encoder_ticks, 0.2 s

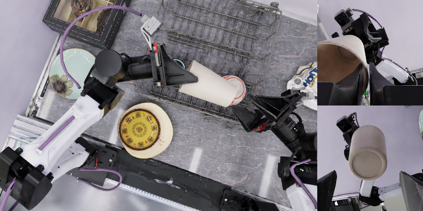R joints 9 69 37 27 -49 101, 293 -102 284, 52 86 -4, -23 10 -97, 84. L joints -18 75 49 34 48 -77, 301 53 337, 41 -91 10, -33 -5 94, 6. Camera 149 86 878, 11 4 -99, 32 -95 0
2148,2829,2470,2361,1485,3195,84,1848,2907,2609,2438,2591,1176,6

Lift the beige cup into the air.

2148,2826,2470,2364,1492,3197,85,1848,2907,2609,2438,2591,1176,0
